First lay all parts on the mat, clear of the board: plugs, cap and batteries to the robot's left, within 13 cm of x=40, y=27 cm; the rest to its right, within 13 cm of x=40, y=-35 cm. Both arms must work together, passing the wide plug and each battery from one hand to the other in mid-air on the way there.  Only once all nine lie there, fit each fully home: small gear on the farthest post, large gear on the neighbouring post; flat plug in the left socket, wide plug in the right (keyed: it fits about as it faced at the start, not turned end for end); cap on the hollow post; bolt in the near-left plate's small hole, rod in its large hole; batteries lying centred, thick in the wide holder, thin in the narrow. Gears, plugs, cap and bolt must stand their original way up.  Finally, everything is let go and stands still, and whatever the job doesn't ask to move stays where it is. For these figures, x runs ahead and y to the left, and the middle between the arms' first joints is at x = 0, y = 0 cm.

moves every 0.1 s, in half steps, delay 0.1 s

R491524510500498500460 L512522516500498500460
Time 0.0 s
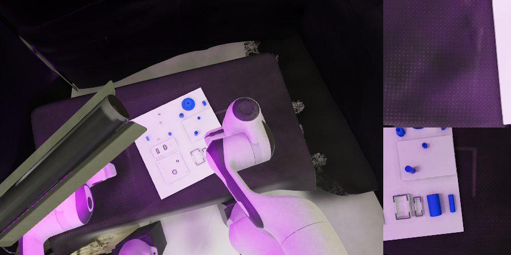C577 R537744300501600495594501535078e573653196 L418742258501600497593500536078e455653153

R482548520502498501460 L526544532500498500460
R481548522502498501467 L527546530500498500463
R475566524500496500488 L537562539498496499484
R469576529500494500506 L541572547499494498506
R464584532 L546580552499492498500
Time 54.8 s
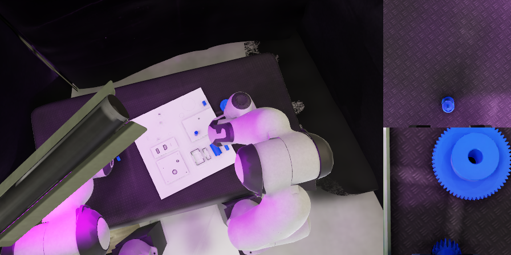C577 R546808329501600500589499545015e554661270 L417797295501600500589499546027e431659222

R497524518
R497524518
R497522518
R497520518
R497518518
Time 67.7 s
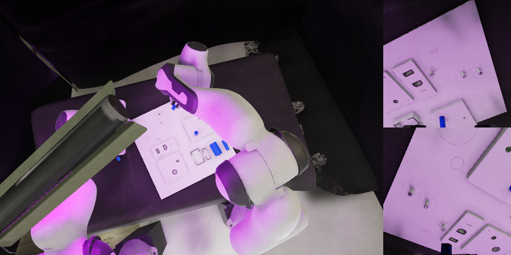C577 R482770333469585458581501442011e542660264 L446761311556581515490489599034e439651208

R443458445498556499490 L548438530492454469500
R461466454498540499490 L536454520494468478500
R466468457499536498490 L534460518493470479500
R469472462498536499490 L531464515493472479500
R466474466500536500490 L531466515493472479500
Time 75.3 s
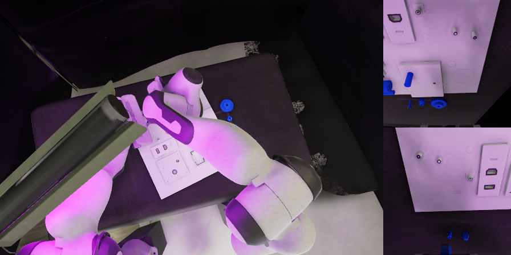C577 R466760320452585478542500409011e545653249 L463761320564571530458500591011e441653213

L502500499500502500490
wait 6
R500500500500500500523
R499500502500500500523
R499500502500500500521
L495500503
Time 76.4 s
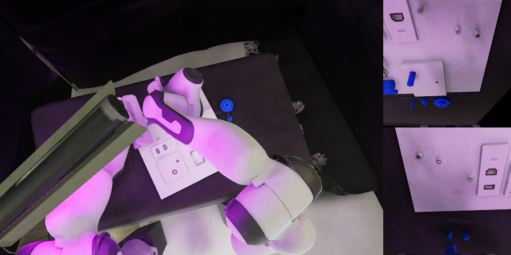C577 R466760321452585478542500409036e545653249 L464761319565570528460500592011e441653213

L493500504
L493500504
L493500502
L493502502
L493502502
L493502502
R504490501 L496502501
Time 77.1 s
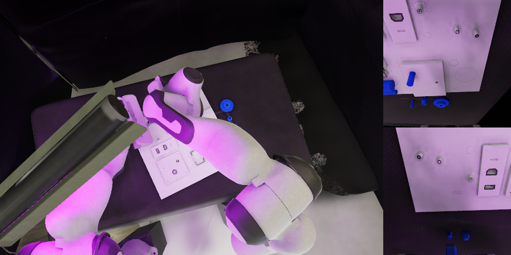C577 R466760321452585478542500409033e545652249 L463761319565571529459500591011e441653212

R511480505
R523460508 L492490498
R536442512 L483480493
R561462498505486495492 L471496471
R579488485510472494492 L462516450
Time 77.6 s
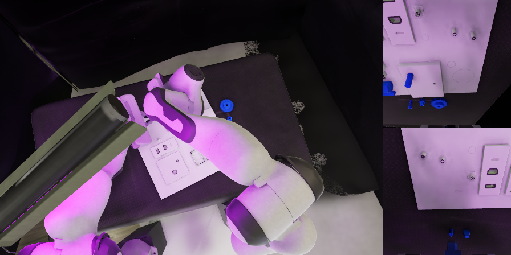C577 R468756323452585478543501410027e546652248 L461760319563571530458498591011e441652212

R585512470514464494500 L459536432
R586526462514462494500 L459546424
R578528459512464493500 L462544427500502494490
R575524461512466493500 L466540430502500492490
R575522463512466493500 L465538432504500493490
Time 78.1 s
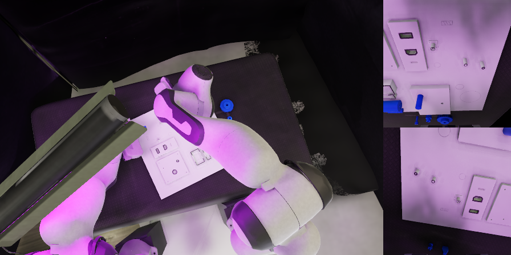C577 R480761320460588475563506422025e549651246 L452770307562573529458500591011e440651209

R575520463514466494500 L466538430504500493490
R560510471512476495500 L479524450504502493490
R560512471512476495500 L477526450504502493490
R562514472514474496500 L475528449504502493490
R571520470516470496500 L469536441504500493490
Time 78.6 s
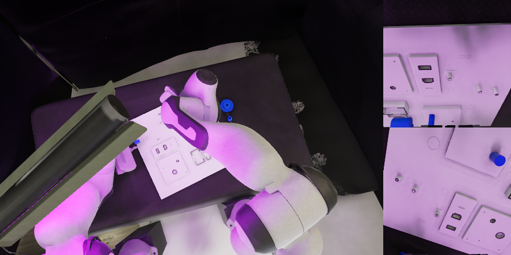C577 R488765315467591473576509436025e551650244 L445777295562573528458501591011e438651208

R558514477514478496500 L477526456504500493490
R560516477514478496500 L476528454504500493490
R561518475516474494500 L474532453506500493490
R568522473518470495500 L469542446507500491490
R556516476514478496500 L478532459505500491490
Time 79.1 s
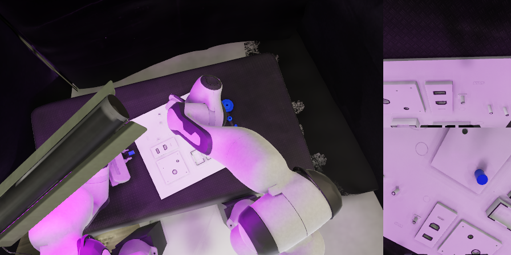C577 R497770312474593474587511451025e552649242 L438784284562573529458500591011e436651208

R558516477514478496500 L474538458505500491490
R563518476516474496500 L473542457504500493490
R570522474518470495500 L466552449504500493490
R558516477516478496500 L477542464504500493490
R563518474516476496500 L480554469505500491490
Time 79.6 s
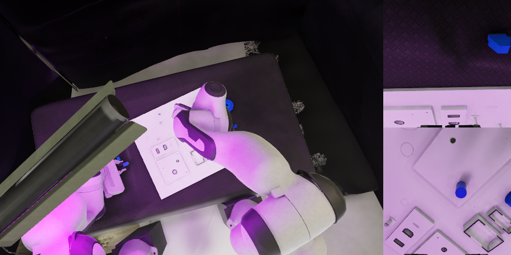C577 R505775309480595475594511467025e554649241 L431791274562573529457501590011e432653209

R570522472518470497500 L482566474505500491490
R568520473518470497500 L485564479505500491490
R577528470520466495500 L489574489504500493490
R584532465522460496500 L494580500504500495490
R568524471518468495500 L496566513504498495490
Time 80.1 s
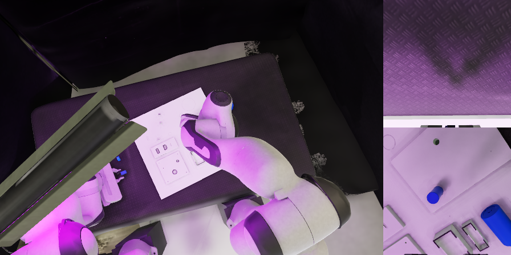C577 R515781306486597480599511488025e555648239 L429800267564572529458501591011e426656215

R574526467518466495500 L497562520
R580528466520462495500 L494556521
R566520473518470497500 L495544519
R571526468518468497500 L495536517
R573532469520462495500 L495530517
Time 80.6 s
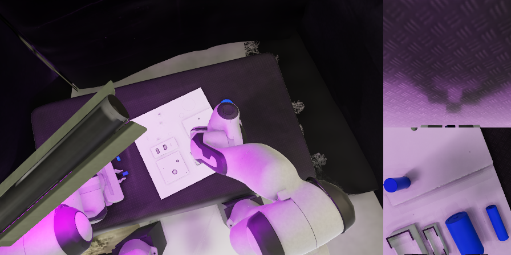C577 R526787302493599485599509510025e557648238 L429807268564571528458502591011e422661221

R561524474518470497500 L493524517
R559530473516470496500 L494522515
R555532476515470498500 L494522515
R552534477515470498500 L496520515
R545530481511478497500 L496520515
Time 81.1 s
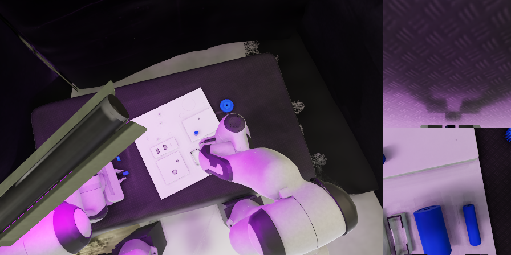C577 R535792298497600493595505531025e557648239 L429809268565571528458502591011e420662223

R540528484511482497500 L496520515
R535526487509484496500 L496518513
R530524488509484498500 L496518513
R529522487507486498500 L496518513
R528520489507488498500 L495516511
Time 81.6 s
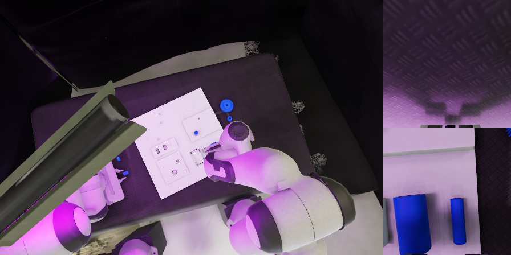C577 R539796296499600497591503541025e557649242 L429809269564571529457501590011e420663223

R526518489507490498500 L496514507
R526518489507490498500 L496508505
R524516490506492500500 L498504501
R519510491506496500500 L499506502
R514506494 L499506502
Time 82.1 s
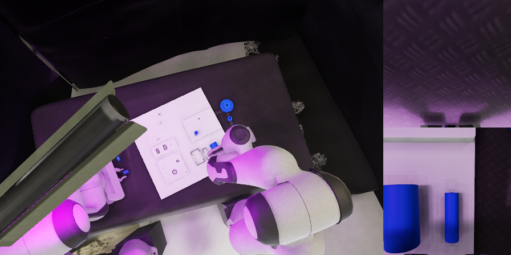C577 R542799296500600499588501547025e556650245 L428811269564570530457500590011e419664225

R512504493 L499506502
R510502493 L499506502
R510502493 L500506500
R508502492 L500506500
R505502495 L500506500
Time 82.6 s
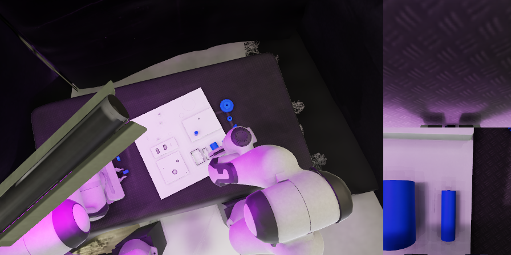C577 R543799295500600500588500548025e556650246 L428811269564570530457500590011e419664225

L500506500
L500506500
L500506500
L500506500
R491506516 L500502500
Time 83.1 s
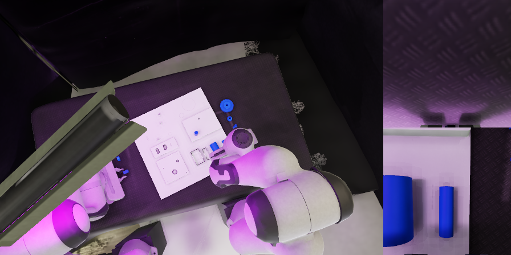C577 R543799295500600501588500547025e556650246 L428811269564570530457500590011e419664225

R483514531 L500500500
R474524547 L500500500500500500517
R467534559 L500500500500500500517
R469548552 L500498500500500500516
R477560539
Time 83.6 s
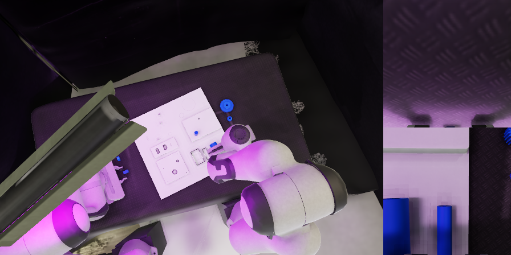C577 R540802301500600502589499546025e554652252 L428811270564570530457500590030e419664225

R485562523 L501492498
R492560514 L501490496
R493542510 L501476496
R493526510 L501462496
R493512510 L501446496
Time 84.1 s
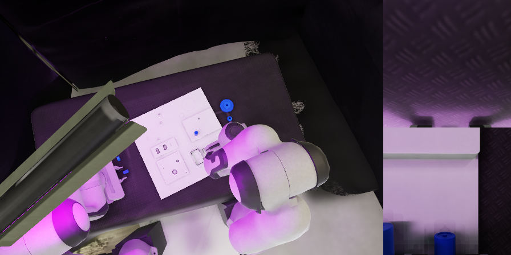C577 R539810303500600501589499546025e550658263 L428811270564570531457500590025e419664224

R493504510 L504434495
R493500509 L505430491
R493500509 L510438488
R494500507 L512442487
R497502503 L513448485495502496500
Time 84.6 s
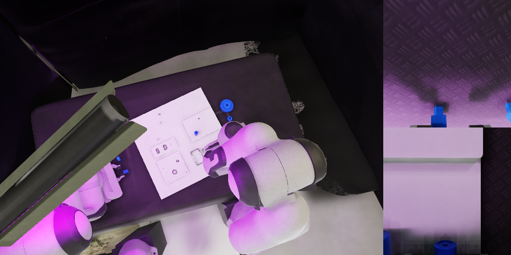C577 R539810304500600501589500546025e549658264 L427805272563571532457498590025e422660221

L513452483495502496500
L513452485495502495500
L514452485495502495500
L513454485495502495500
L513456485
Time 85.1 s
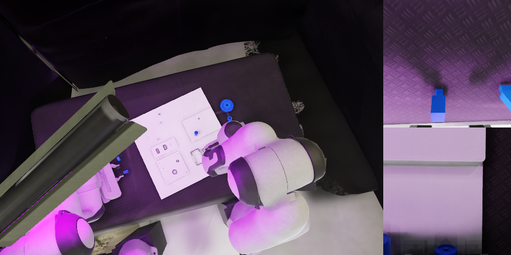C577 R539811304500600501588500547025e549659265 L427801272563571531457498590025e424658217

L513464485
L513468483
L513474483
L513476485
L513476485
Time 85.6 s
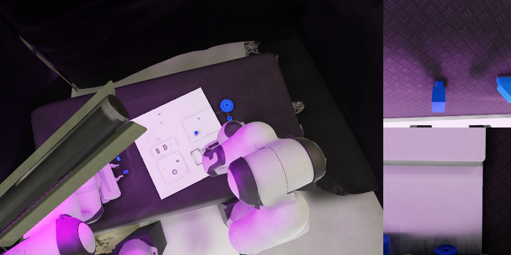C577 R539811304500600501588500547025e549659265 L427799271563571532457498590025e426656215

L513476485
L510478488
L507482491
L504490495
L502496499
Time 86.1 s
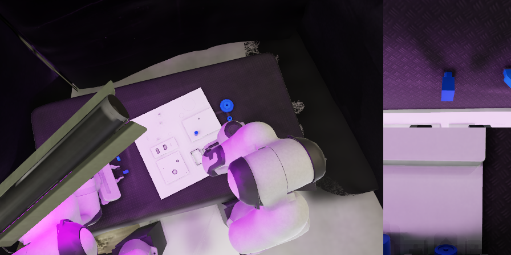C577 R539811304500600501588500547025e549659265 L428796270565570530458500591025e427655213

hold
L499504502
L499506502
L499506502
L499506502
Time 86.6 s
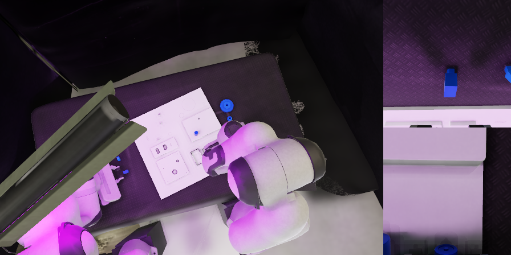C577 R539811304500600501588500547025e549659265 L429796269565570530458501591025e428654212

L499506502
L499506502
L499506502
L499506502
L497506503
L497504503
L496502505
L497502503
L499500504
hold
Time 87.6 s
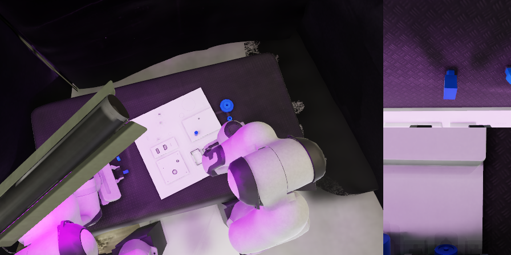C577 R539811304500600501588500547025e549659265 L428796269565570530458501591026e427655212

hold
hold
hold
R500498500500500500475
R500498500500500500475
R500498500500500500487
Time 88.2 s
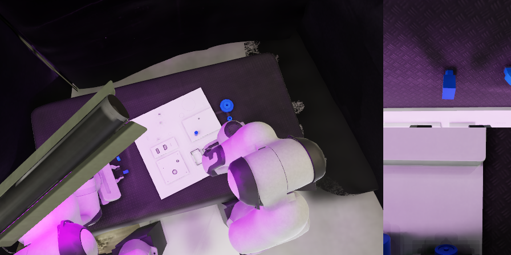C577 R539811304500600501588500547014e549658264 L428796270565570530458501591026e427655213

R500500500500500500487
R500500500500500500487
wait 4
R501480498 L510486509516506502511
R501462498 L521472520530514504511
R500432500 L531460531540518505506
R502410499 L539448538545520502500
R502422494 L531454530535514501500
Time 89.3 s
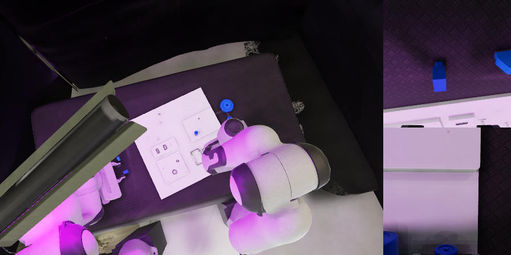C577 R538805305500600500588500547014e551655258 L431794273566567534466486593037e428654212

R498416491498500508490 L528452526535514501500
R496412486494502513490 L528452525537514502500
R495424488494500515490 L526456520533512501500
R481420493493500525490 L531454523535514501500
R470418496488500534490 L534450526539516501500
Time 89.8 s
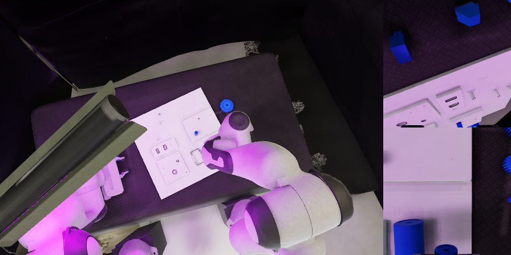C577 R536790305493600496589508545014e557649241 L435787278569560540476466591037e431653210

R472438496490498528490 L530458521533512501500
R455444506489498532490 L531454523535514501500
R441450510485498537490 L532450526539516503500
R449466511488498530490 L528458520531512500500
R441472517487498532490 L528454525535514501500
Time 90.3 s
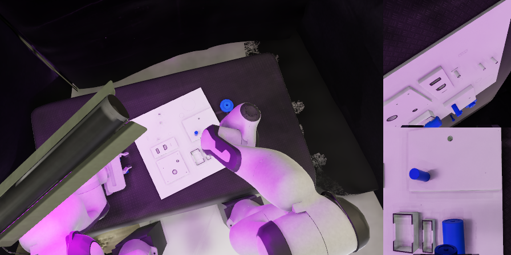C577 R527779304472595487585531542014e562647231 L441781282573552544487447584037e433652208

R433476518486500536490 L530452527539516503500
R446484516488500530490 L525458523533512501500
R440486523488500530490 L528456526535514501500
R433488525485500533490 L531452530539516501500
R445496524488500528490 L527458524531512500500
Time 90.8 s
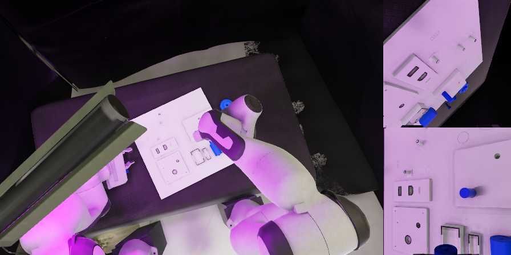C577 R514772305452585479577552538014e561647233 L445775287577544546496431572037e434651207

R439496526486500529490 L528456526533514501500
R432496527485500533490 L532452528539516501500
R447500525486500527490 L527458524533512501500
R440500529486500529490 L528456526535514501500
R434496529485500533490 L532452528537516500500
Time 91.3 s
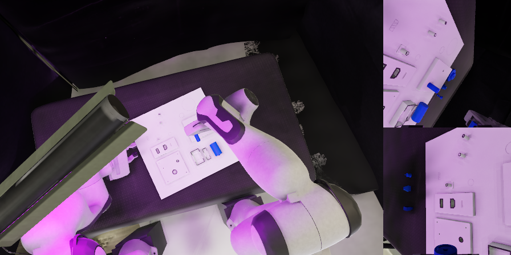C577 R502768307436571472564570531014e558648239 L449770291581536546504418557037e435651207

R447502527489500526490 L527458524531512500500
R440500529488500528490 L528458526533514501500
R432498529485500533490 L530454527539516501500
R445502526488500528490 L525462523532512498500
R440504529488502530490 L528460526534514499500
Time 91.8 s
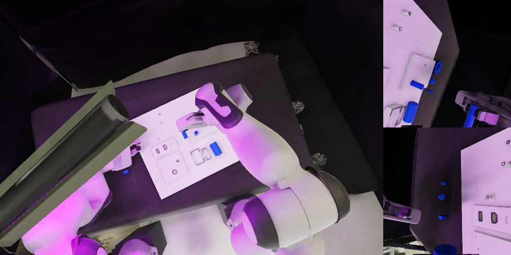C577 R489762308422553466548585523014e554650245 L454763295585528544511408537037e435651207

R434502529485502531490 L529460529535516500500
R443506526489502526490 L526466526532512498500
R445508526489500524490 L526468526529512500500
R448510523490500522490 L523472523527512499500
R450510521490500522490 L523474523528512497500
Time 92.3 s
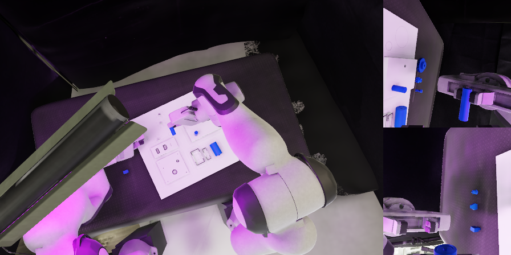C577 R478758311414534463531594514014e550653252 L458757299588523541516403519037e435651207

R457512521493502519490 L519476522524510496500
R472518519495502511490 L514484516518508497500
R478518519495502509490 L509490511509504496500
R481516517497502510490 L507494506505502495500
R481516515497502510490 L505496504504502495500
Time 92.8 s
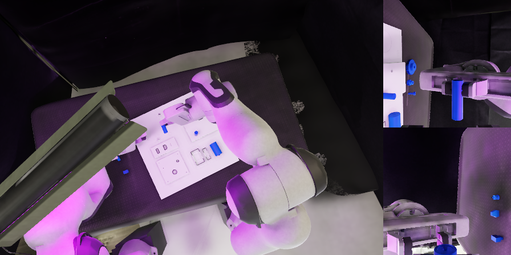C577 R471757312411524461522597510014e547655256 L460755301590519539517402509037e435652208

R481516515497502510490 L505496504
R483518516497502510490 L505496504
R483518516497502510490 L503496505
R487520515498502508490 L501498504
R492522514
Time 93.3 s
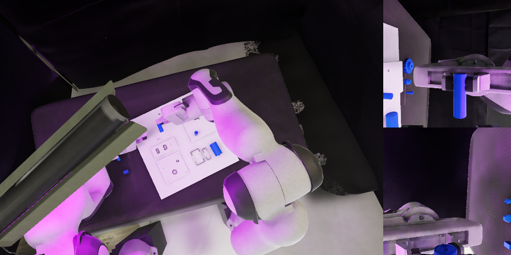C577 R468755312410518461517598507014e546656258 L461754301591517538516402508037e435652209

R496522513
R501522513
R501522513
R503522511
R503522511
